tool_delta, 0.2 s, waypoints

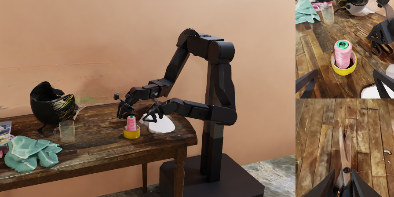R -169 735 1710, -58 78 -24, -39 -1 92, 29. L -8 668 1559, -88 45 16, 18 -1 98, 98. Camera 794, 0 34 94, 100 0 0

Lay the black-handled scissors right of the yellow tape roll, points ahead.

R485500517500498500471 L500500500500500500502
